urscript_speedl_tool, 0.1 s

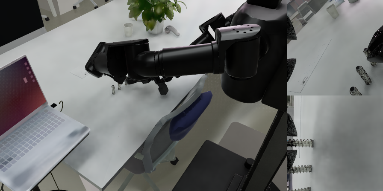R -92 906 1172, -79 49 37, -43 0 -90, 23. L -207 773 1134, -7 54 84, -55 68 -49, 32. Camera 945, 0 66 75, 100 0 0

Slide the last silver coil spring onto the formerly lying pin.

speedl(in_tool([0.004, 0.000, 0.000, 0.00, 0.00, 0.00]), a=5) # right
rq_move(173) # right
speedl(in_tool([0.000, 0.000, 0.000, 0.00, 0.00, 0.00]), a=5) # left
rq_move(157) # left
